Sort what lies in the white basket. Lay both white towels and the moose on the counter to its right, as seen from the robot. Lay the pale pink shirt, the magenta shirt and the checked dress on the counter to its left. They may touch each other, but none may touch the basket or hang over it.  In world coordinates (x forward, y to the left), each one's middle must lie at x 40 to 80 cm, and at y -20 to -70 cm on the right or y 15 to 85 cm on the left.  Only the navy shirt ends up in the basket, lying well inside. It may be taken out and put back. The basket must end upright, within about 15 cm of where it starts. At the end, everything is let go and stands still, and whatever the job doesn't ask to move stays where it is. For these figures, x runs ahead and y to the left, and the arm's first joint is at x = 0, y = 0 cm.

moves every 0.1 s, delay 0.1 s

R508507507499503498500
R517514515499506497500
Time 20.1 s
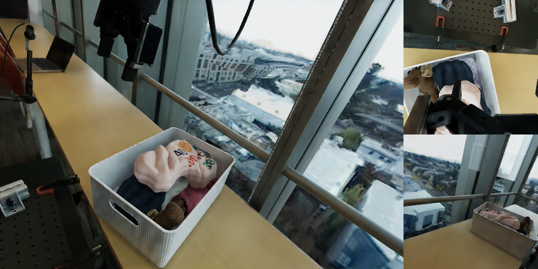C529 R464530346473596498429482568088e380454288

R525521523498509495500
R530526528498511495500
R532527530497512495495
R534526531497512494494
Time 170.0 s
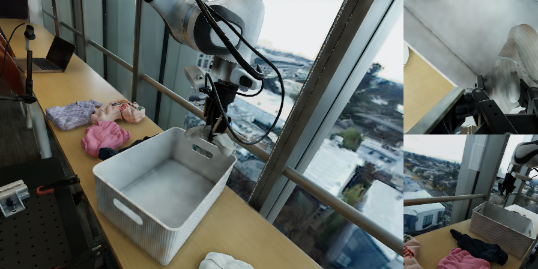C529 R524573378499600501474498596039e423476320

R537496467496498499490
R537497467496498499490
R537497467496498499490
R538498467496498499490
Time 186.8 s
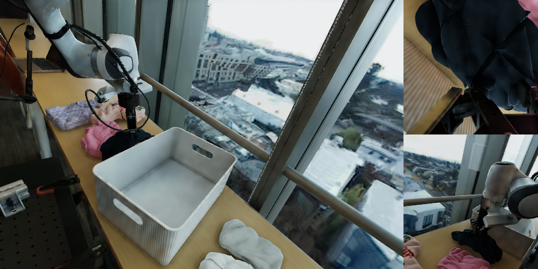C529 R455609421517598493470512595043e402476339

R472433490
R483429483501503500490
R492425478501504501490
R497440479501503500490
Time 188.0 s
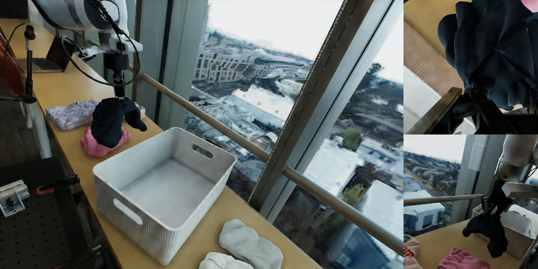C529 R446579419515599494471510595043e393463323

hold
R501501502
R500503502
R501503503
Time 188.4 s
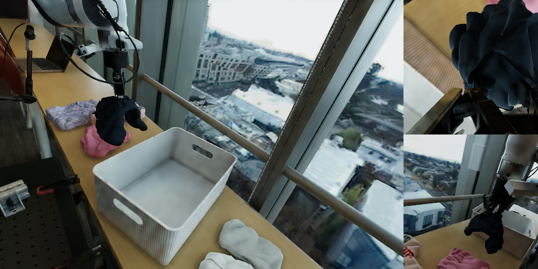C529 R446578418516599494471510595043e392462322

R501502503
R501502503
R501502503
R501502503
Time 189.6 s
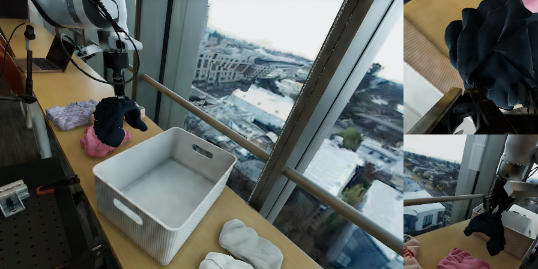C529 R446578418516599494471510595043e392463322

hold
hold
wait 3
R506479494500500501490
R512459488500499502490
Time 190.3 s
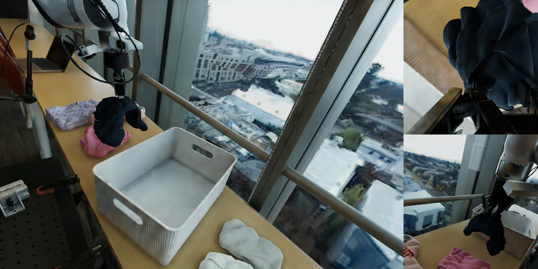C529 R446578418516599494471510595043e392463322

R517438481500498503490
R519424475500497505490
R520421470501497506490
R521425467501496507490
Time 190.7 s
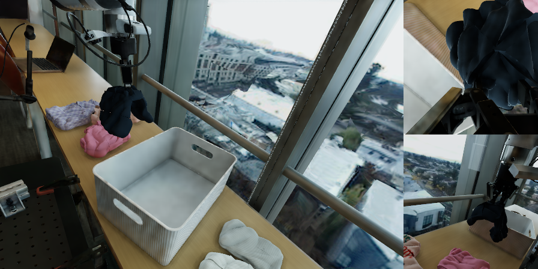C529 R453564416516599494470511595043e391461318

R522442467501496507490
R523458468501496507490
R525475469501496507490
R527485469501496506490
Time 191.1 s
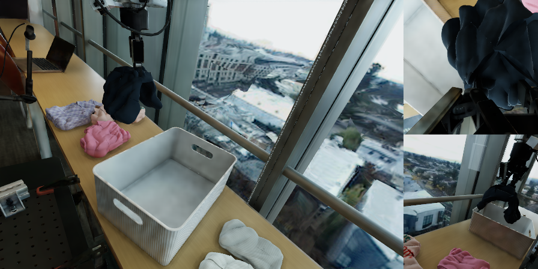C529 R462546407512599495466509594043e390458310

R529493469501497506490
R530497469501497506490
R530501470502497506490
R530504471502496506490
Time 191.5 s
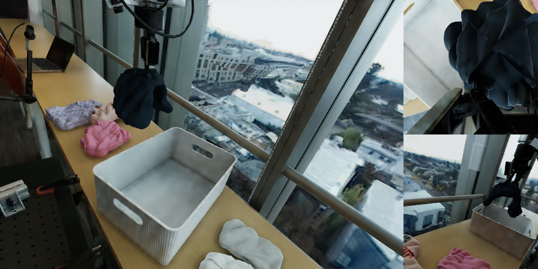C529 R472544398510599496464508593043e392458308

R530509473502497506490
R531514474502497505490
R531519477502497505490
R532523479503497504490
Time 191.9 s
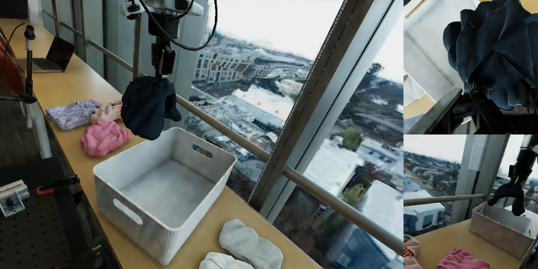C529 R482546388506600496461506592043e395458307

R531526481503497504490
R530529482503497504490
R528533484503497504490
R526535485503498503490
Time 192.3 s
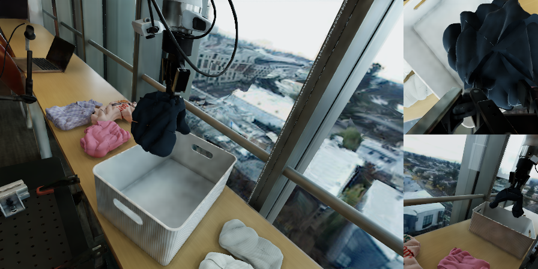C529 R492553381503600496459505591043e399460309

R524539487503498503490
R521541489503498503490
R517544490503498502490
R515546491503499502490
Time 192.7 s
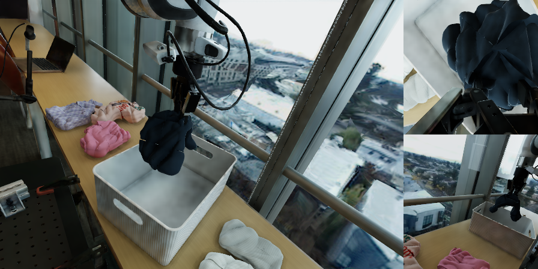C529 R499564376502600496457504590043e404462313

R511547492503499502490
R508548493503499502490
R505549494504499502490
R503549495504500501490
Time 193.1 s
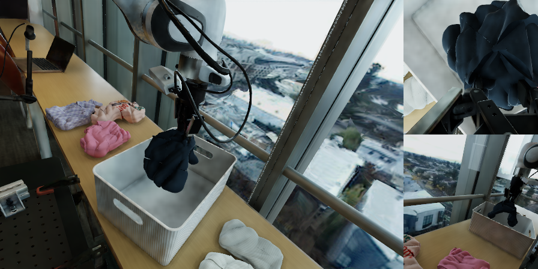C529 R503578374501600496456503590042e409466317

R501549497503500501490
R499549498503500501490
R497549499503500501490
R497549500503500501490
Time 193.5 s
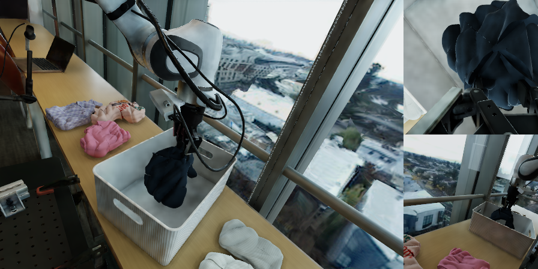C529 R505592373501600497456503590042e414470321

R496550500503500502490
R496550500504500502490
R497550500504501502490
R497550500504501501490
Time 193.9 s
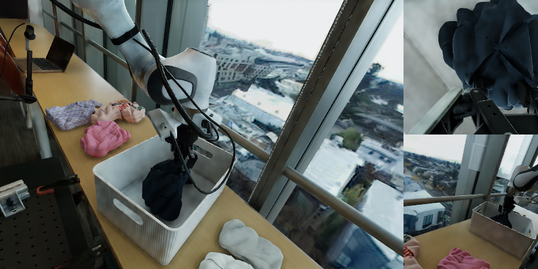C529 R505607373501600496456503589042e418476326

R497536500503501501490
R496533501503500501490
R497529501503500501490
R498527502504501501490
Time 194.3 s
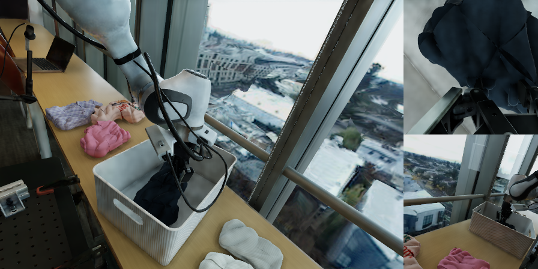C529 R504618372501600496455504589042e422481329

R498522501504501502490
R499520501504501502490
R499518502503501502490
R500516503503501501490
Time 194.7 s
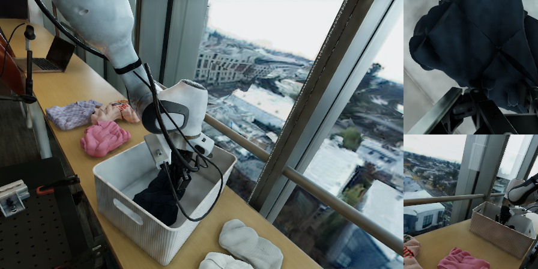C529 R504624372501600497455503589042e424484331

R500515503503501501490
R500514503504501501490
R499514503504501501490
R499513503504501501490
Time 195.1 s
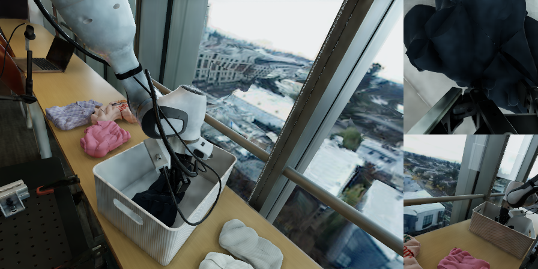C529 R504628372501600496455504589042e425486332

R499512502503501502490
R499509502503501502514
R500506503503501502509
R499504503504501501509
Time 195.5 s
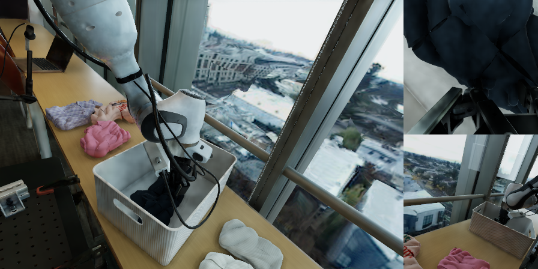C529 R504631372501600496455504589045e426487333

R499503503504501501500
R498503502504501502500
R498503501503501502500
R499503500503501501500
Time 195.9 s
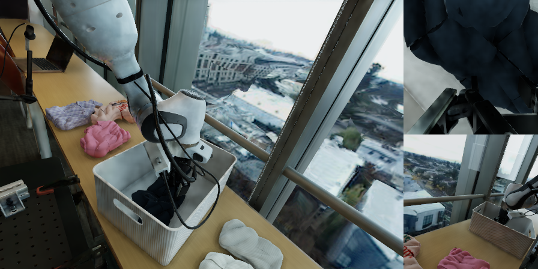C529 R504631373500600498455502589052e427488332

R499502500
R499502500
R498501500
R497500500
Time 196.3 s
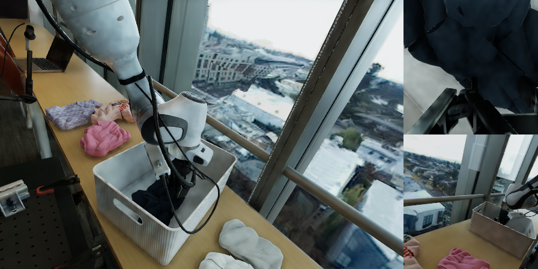C529 R505632373500600500456500590052e428488331

R498500500
R498499499
R498499499
R498499498
R498499499
R498499499
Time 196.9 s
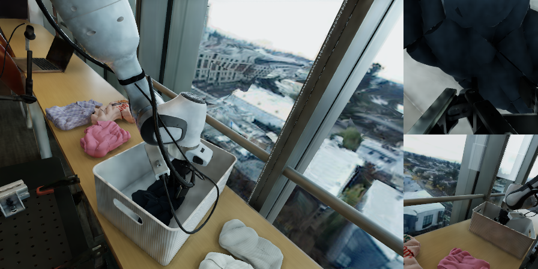C529 R504632373500600500456500590052e428488331

R499498499
R499498500
R499498500
R499498500
R499498500
R500498499
R500498499
R500498499
R500498499
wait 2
R500481499
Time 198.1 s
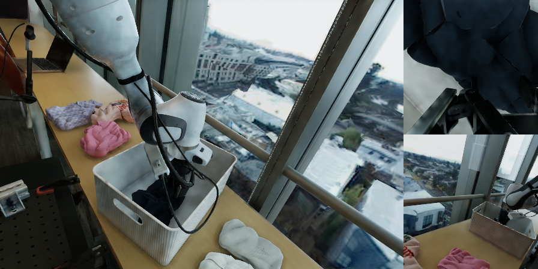C529 R504632373500600500456500590052e427487331

R500462499
R499444499499500501506
R497432498499500502506
R496427496498500502513
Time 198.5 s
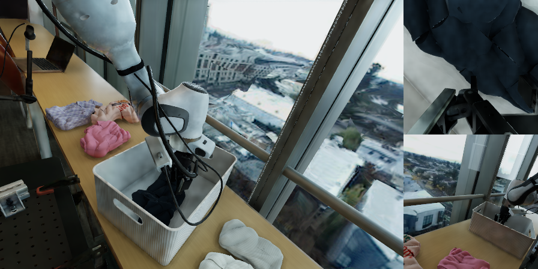C529 R505623374501600501456499590055e424483329

R495427494498500501509
R495430493498501501517
R495432493498501501511
R496433493497502500520
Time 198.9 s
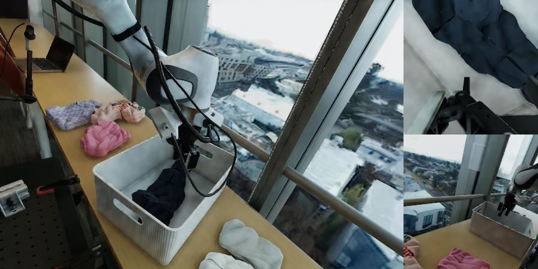C529 R505601374500600502455498589073e417473323

R497433494497502500511
R498453495497502500510
R500473496497502500500
R503490496496501500500
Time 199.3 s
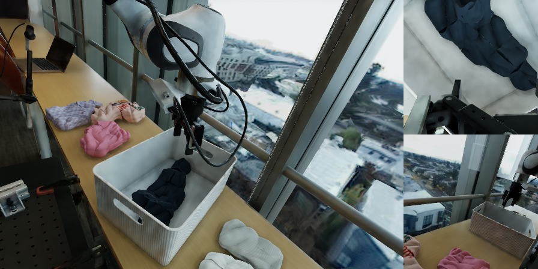C529 R503583374500600503455497589088e411467317

R504501496496501500500
R504504496496501500500
R505503497496502500500
R505503498497502500500
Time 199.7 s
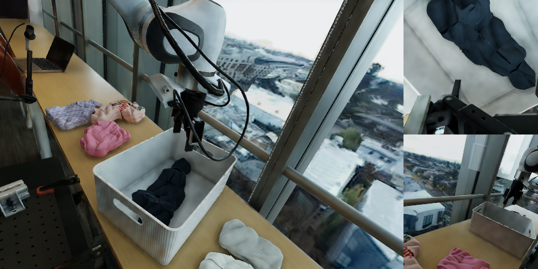C529 R503581373500600502455498589088e410466316

R505502500
R506501501
R505500502
R504499502
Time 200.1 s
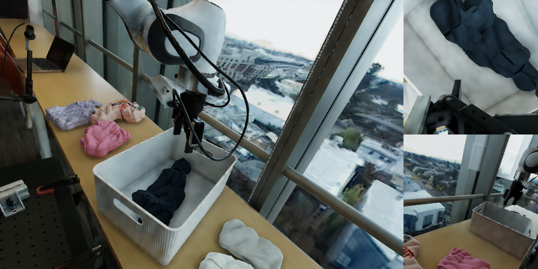C529 R503582372499600500456500590088e410466316

R502499502
hold
hold
hold
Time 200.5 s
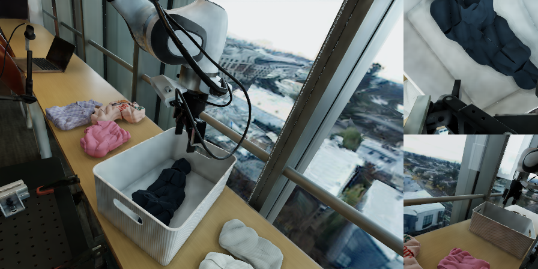C529 R504581373500600500456500590088e411467317

hold
hold
hold
hold
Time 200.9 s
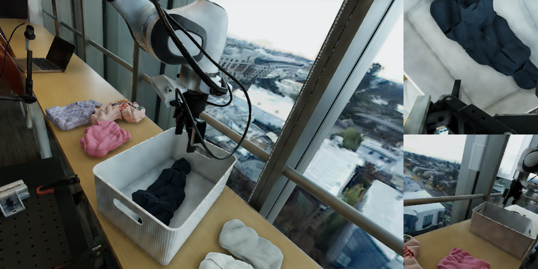C529 R504581373500600500456500590088e411467317

hold
hold
hold
hold
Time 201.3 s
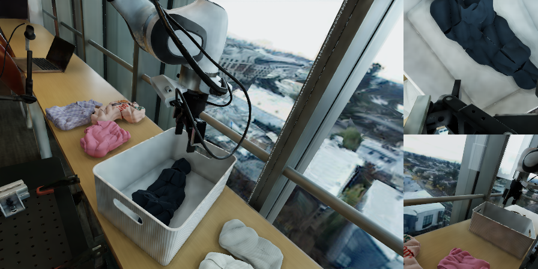C529 R504581373500600500456500590088e411467317

hold
hold
hold
hold
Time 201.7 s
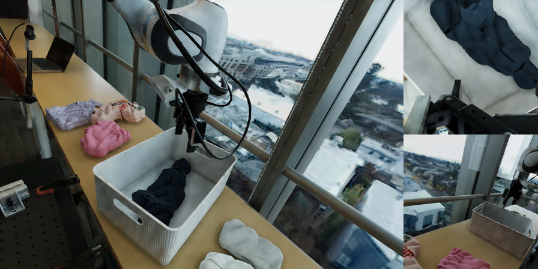C529 R504581373500600500456500590088e411467317

done
